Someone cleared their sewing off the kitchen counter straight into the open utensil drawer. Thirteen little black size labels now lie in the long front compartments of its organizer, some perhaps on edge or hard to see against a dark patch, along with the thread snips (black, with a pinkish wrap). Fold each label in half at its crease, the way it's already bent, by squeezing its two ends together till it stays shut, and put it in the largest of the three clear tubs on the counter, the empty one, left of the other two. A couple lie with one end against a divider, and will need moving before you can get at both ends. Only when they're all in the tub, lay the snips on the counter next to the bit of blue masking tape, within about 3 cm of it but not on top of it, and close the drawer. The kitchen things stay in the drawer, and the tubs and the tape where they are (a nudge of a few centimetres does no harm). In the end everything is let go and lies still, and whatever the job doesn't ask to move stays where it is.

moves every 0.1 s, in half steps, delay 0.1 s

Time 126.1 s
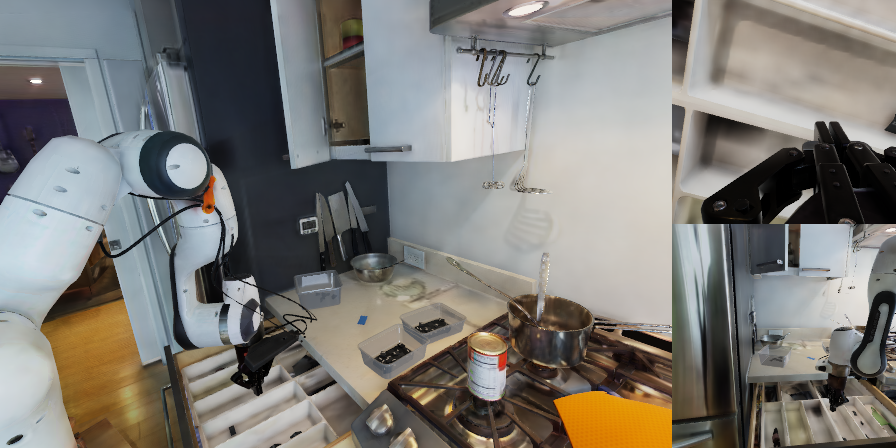C514 R435659444500600503432503427006e423500386

R555358598506522501495
R556372609508528502495
R559386620511532501495
R563396626513538502495
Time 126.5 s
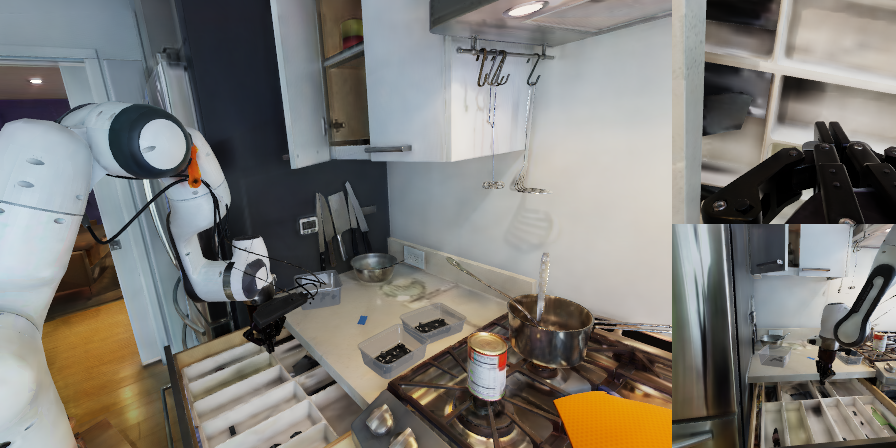C514 R446637462503599510421509439006e420492378

R566406634513542502495
R566412639514544503495
R568424649513544504495
R569436654513544504495
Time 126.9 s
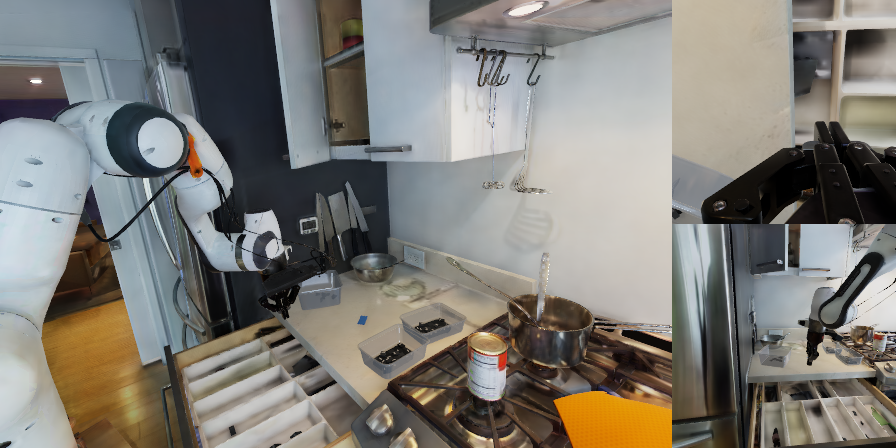C514 R454624480507598518411515456006e420493380

R576454659512542503495
R582468665511540505495
R587492669509534504495
R589508673508528506495
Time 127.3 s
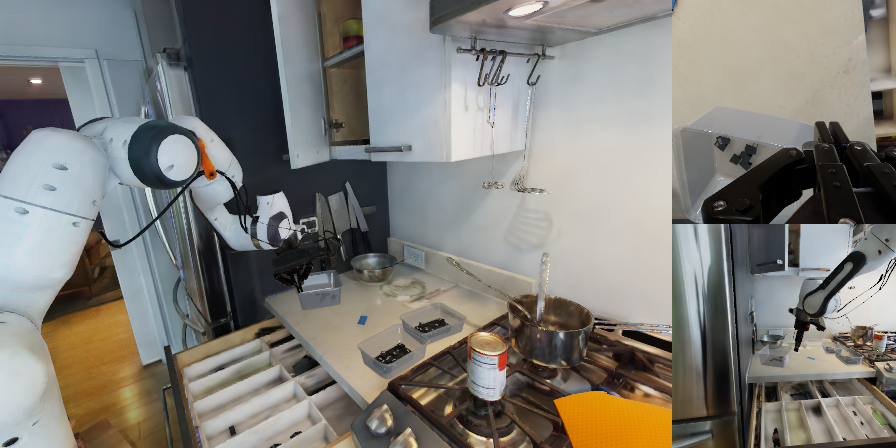C514 R465616501512596523404518476006e422501388

R586544656505518504495
R582572638502512505495
R566592601502508505495
R553600573502504505495
